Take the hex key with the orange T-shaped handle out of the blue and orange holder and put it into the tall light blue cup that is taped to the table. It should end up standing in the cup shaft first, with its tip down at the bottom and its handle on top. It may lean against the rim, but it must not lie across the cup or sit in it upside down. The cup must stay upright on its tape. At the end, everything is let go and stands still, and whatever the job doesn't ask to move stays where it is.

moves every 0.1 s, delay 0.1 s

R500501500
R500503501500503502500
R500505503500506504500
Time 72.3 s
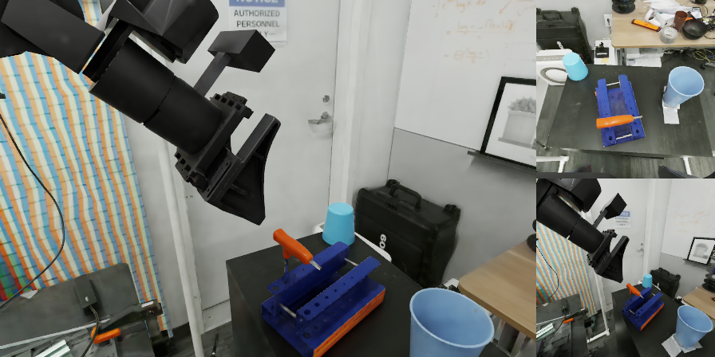C524 R492544333565568534546500411074

R500509504500511507500
R499515506499515510500
R499522506498520513500
R500524506498524513500
R501522507497527511500
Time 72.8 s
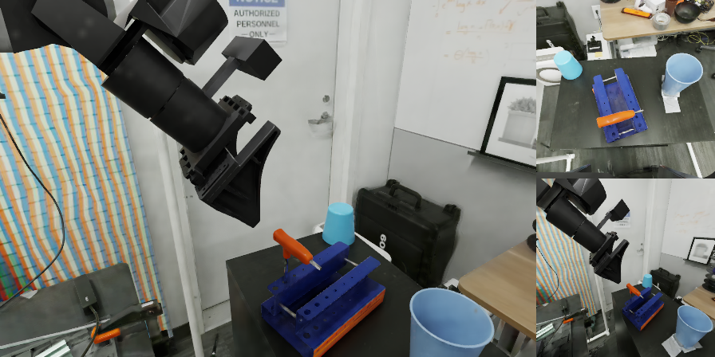C524 R491547335562574525534504406074

R502521508496530509500
R503521509495532507500
R504521508495534503500
R505520508494534499500
R506518509493534496500
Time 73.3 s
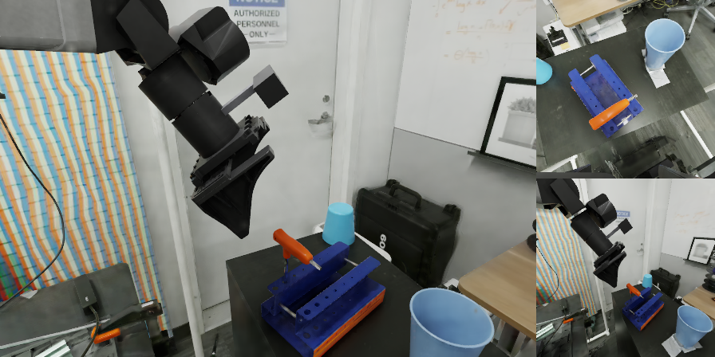C524 R490554339557582500501499400074

R508516510493533492500
R510514511493531488500
R510512511493529484500
R511509512493526481500
R512507514494522479500
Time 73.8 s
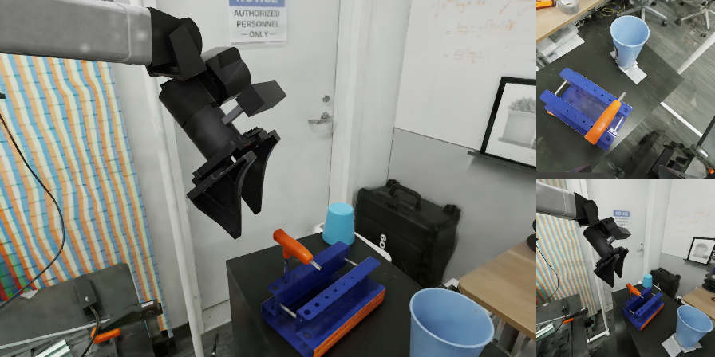C524 R491558344559575471466491406074

R512506515495519478500
R512504515495515478500
R511504514496512479500
R510503514497509481500
R508503512498507483500
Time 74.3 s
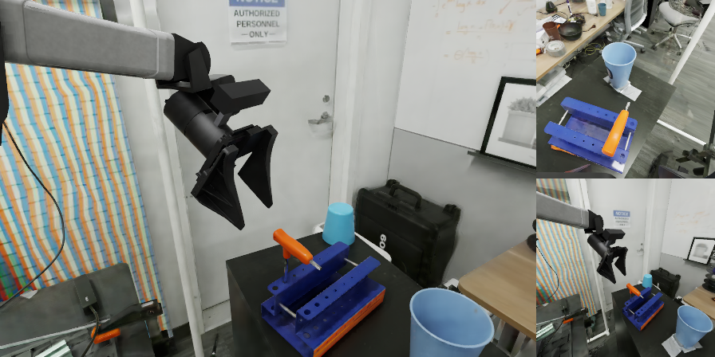C524 R494559351568558455448497415074

R506503510498505486500
R504504507498503490500
R503505504497502494500
R502506502497501497500
R501508502497500499500
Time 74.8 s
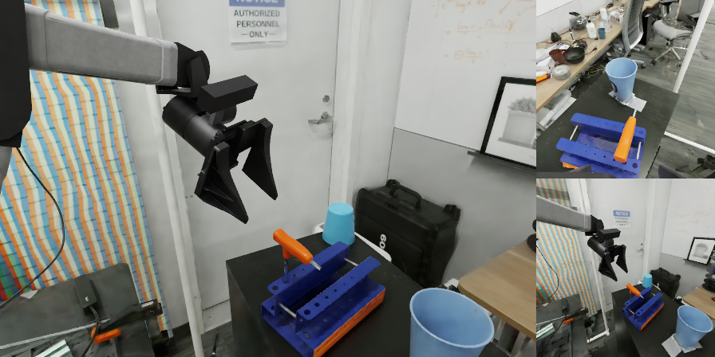C524 R495557354573548452443505418074

R500509502496500500500
R499509501496500501500
R500508502497500500500
R500505501
hold
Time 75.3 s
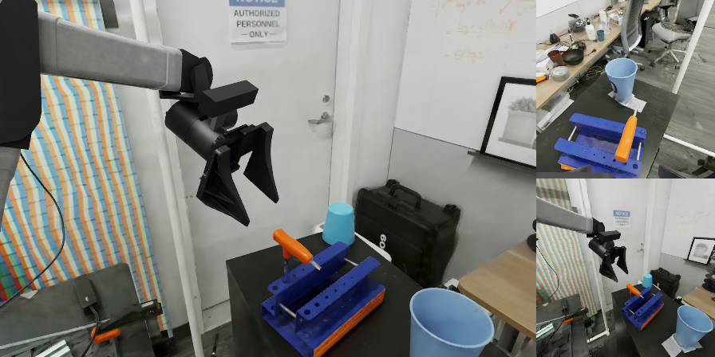C524 R496559354573547451443504418074

hold
hold
hold
R509510493499500501493
R516517488499500501493
R518521482497499502500
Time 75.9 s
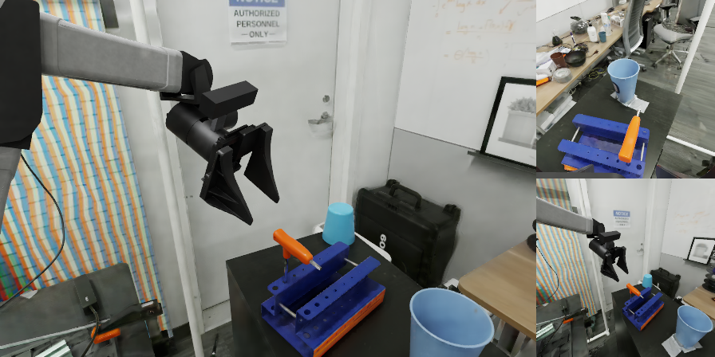C524 R497561356575546452443506418067

R512513478495500503500
R510507478495500503500
R509503483497499501500
R510502483
R508500481
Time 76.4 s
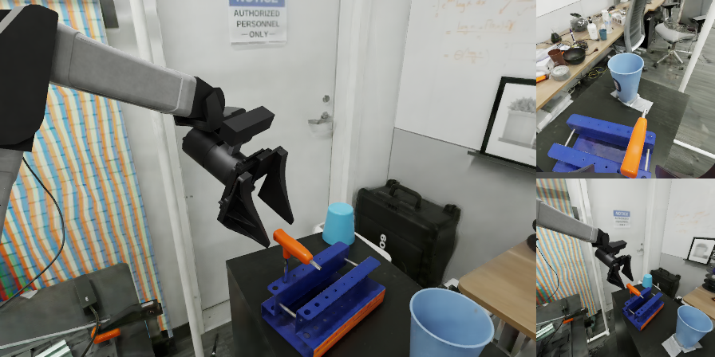C524 R503569353575546451444504417067

R508496483
R506495485
R506494486
R506494486
R506493485
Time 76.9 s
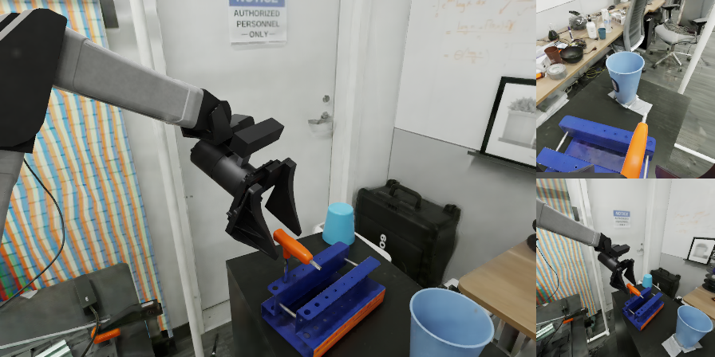C524 R505573350575545451444501417067

R504492486
R502490488
R501489491
R501488491
R501488492
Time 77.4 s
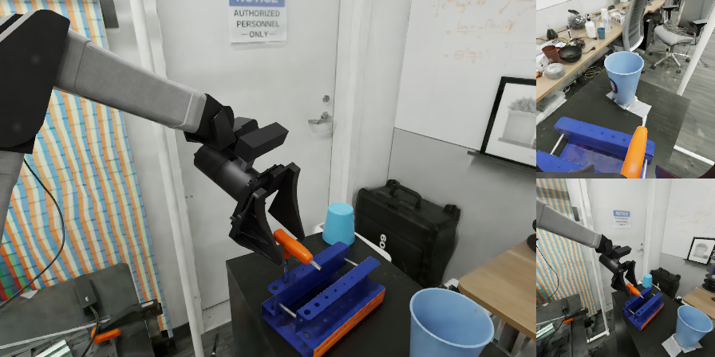C524 R506574349574545450445500417067

R501488492
R501490493
R500495496
R499501498
R499503500
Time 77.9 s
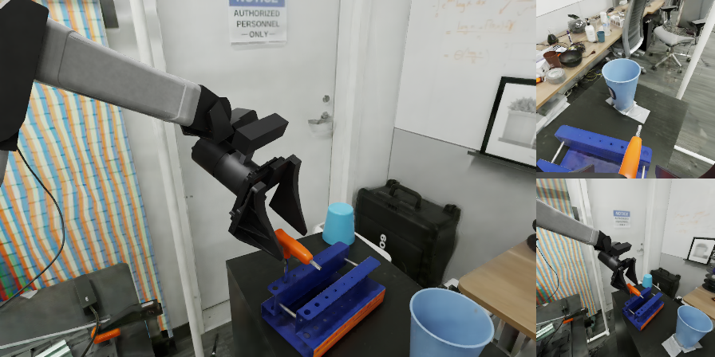C524 R507570347575545451444502417067

R499503500
R500502501
hold
hold
hold
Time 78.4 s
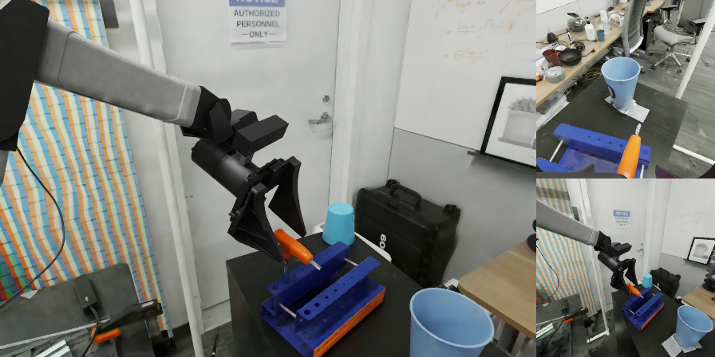C524 R507570347574545451444502417067

R500501500500500500460
R500500500500500500460
R500500500500500500460
R500500500500500500470
R500500500500500500484
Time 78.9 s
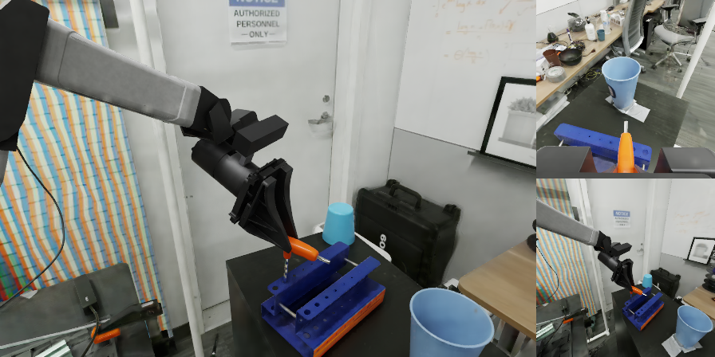C524 R507570347575545451444502417017

R500500500500500500485
R500500499500500500485
R500500499500500500485
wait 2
R502494500
R504488501
R504480500
R505471500
R506462501
R506456500501500497490
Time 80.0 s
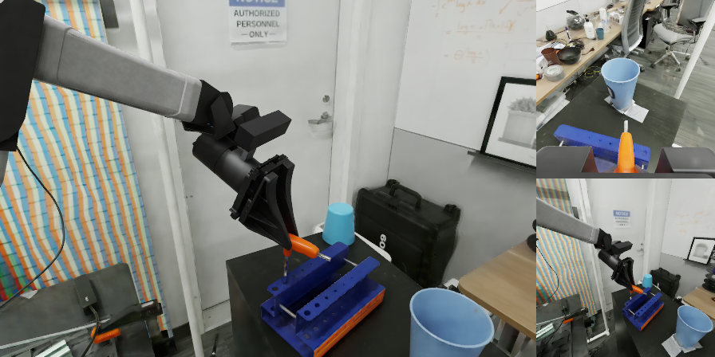C524 R507568346573547451444501417016

R506451500502500496490
R506448499502500496490
R506448499502500496490
R505449499502500496490
R504462500502500496490
